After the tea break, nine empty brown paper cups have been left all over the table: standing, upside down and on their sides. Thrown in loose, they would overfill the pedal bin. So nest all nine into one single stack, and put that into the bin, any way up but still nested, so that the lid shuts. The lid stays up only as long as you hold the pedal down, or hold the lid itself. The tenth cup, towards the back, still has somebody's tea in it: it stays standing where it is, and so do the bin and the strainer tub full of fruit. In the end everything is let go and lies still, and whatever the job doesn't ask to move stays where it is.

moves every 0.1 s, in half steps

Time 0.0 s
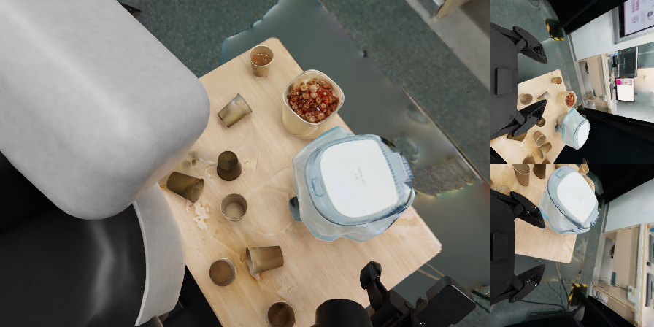C573 R576700255536581546576503435092e479661204 L448668397581557513516500401093e373649312

R472510502496484499491 L512516495507516504500
R445522502491470498491 L526534488515534507500
R406538501484452497493 L541558480521552510500
R384546502480440496500e461454392 L549572477526564512500e464470575
R371554502477434499500e474444384 L554580475527570515500e473470595
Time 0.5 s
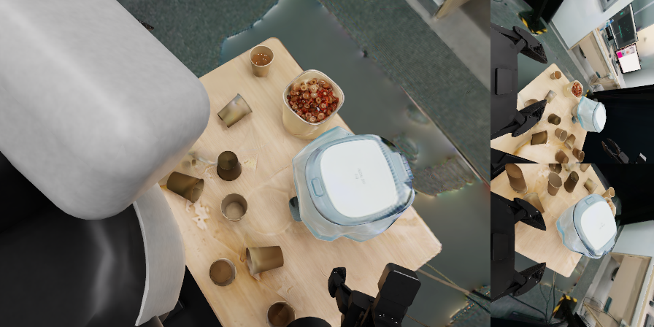C573 R558707257522585548595493468084e472655189 L457679394578563492476518405093e369646322

R371552499476432497500 L552584474528572516500
R370552501479432497500 L555580476529572515500
R370552501479434497500 L555578476529572515500
R372552500479434497500 L557576478529570515500
R371550505479432497500 L555576479529570515500
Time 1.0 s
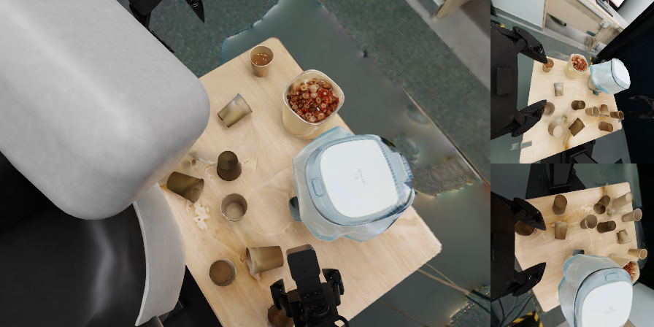C573 R527719258501593537595488529084e473644171 L470698388555577469423533446093e375642348

R371550502479432497500 L555576479531572516500
R368550502479432497500 L557574480531572516500
R373548503479434497500 L557572480529572515500
R373548506479434497500 L558572482531570513500
R388552506483440498500 L558572482531570513500
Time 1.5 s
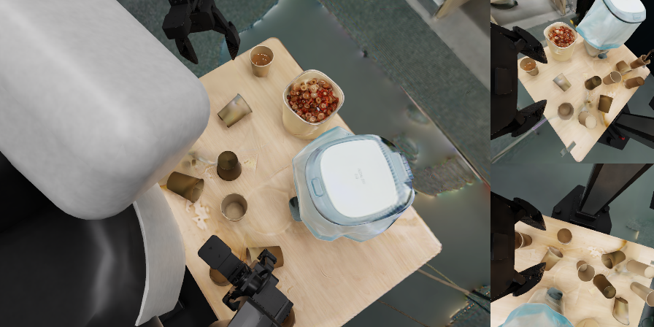C573 R497731258489598515562495578084e481643170 L483718384521593469404527513093e399641368

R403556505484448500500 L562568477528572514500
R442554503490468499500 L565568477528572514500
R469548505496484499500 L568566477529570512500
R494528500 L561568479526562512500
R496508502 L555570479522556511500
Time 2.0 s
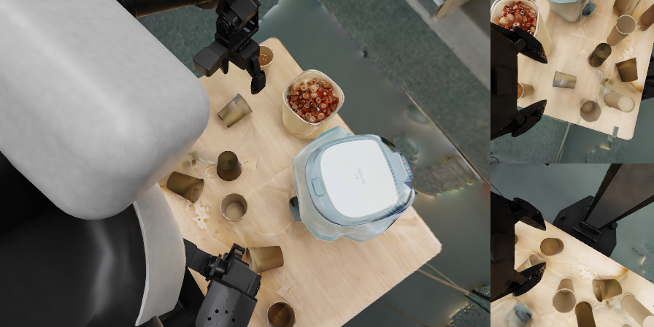C573 R486741258488599506545500590084e482647175 L497736380496599489428505569093e431642370

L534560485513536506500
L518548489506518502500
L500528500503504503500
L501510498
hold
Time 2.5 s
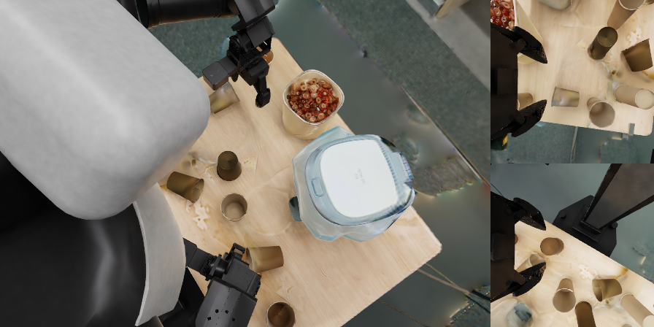C573 R486741258488599506545500590084e482647175 L500745378493600494437500578093e442640367

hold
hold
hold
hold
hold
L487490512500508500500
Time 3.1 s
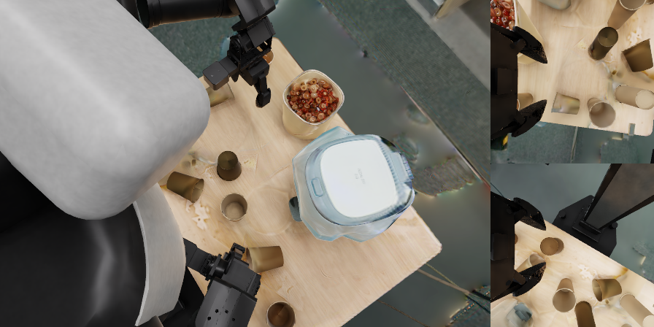C573 R486741258488599506544500590084e482647175 L500744378493600494438500578093e442640368

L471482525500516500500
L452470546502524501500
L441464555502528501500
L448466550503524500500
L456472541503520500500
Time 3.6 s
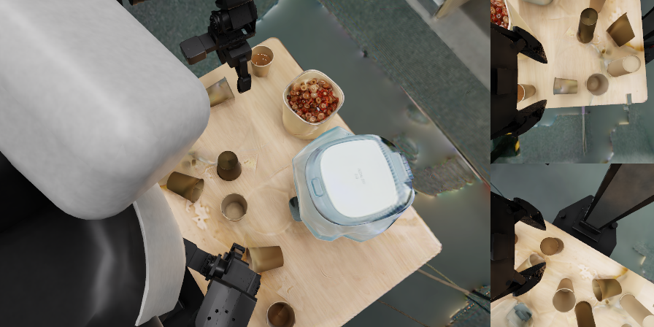C573 R486741258488599506544500590084e482647175 L489738387492600496454500589093e436635374

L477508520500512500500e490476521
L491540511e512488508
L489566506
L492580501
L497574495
